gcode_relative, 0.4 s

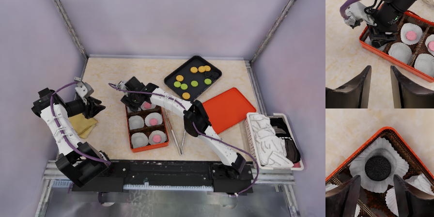R 348 204 52, 27 52 -81, 88 -48 -1, 51. L 236 313 253, 62 -69 -39, -75 -67 -1, 29. Camera -149 42 932, 48 0 -88, 2 -100 1

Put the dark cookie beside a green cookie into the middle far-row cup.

T1 G91 G1 X48.3 Y-72.3 Z61.2 A3.9 B-2.3 C-3.3 S50.7
T2 G91 G1 X0.0 Y0.0 Z0.0 A0.0 B0.0 C0.0 S30.3
